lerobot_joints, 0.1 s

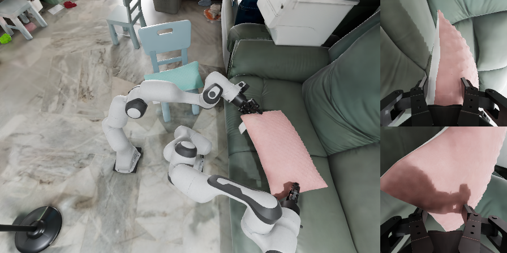R joints -27 -47 -84 -83 16 89 130, -321 -707 591, 76 -48 -45, 50 -1 87, 52. L joints -53 27 -36 -74 -49 146 -59, 65 -587 583, -47 -81 -33, -23 -25 94, 48. Camera -553 -283 1453, 51 5 -86, 9 -100 0
{"right_j1.pos": -27.5, "right_j2.pos": -47.5, "right_j3.pos": -84.0, "right_j4.pos": -82.6, "right_j5.pos": 15.5, "right_j6.pos": 88.6, "right_j7.pos": 129.9, "right_grip.pos": 61, "left_j1.pos": -52.8, "left_j2.pos": 26.6, "left_j3.pos": -36.0, "left_j4.pos": -74.4, "left_j5.pos": -49.2, "left_j6.pos": 145.9, "left_j7.pos": -59.1, "left_grip.pos": 56}

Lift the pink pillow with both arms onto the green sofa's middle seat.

{"right_j1.pos": -23.5, "right_j2.pos": -48.6, "right_j3.pos": -87.4, "right_j4.pos": -77.1, "right_j5.pos": 13.7, "right_j6.pos": 85.8, "right_j7.pos": 130.7, "right_grip.pos": 20, "left_j1.pos": -58.1, "left_j2.pos": 31.1, "left_j3.pos": -35.1, "left_j4.pos": -68.9, "left_j5.pos": -44.8, "left_j6.pos": 145.2, "left_j7.pos": -62.1, "left_grip.pos": 12}
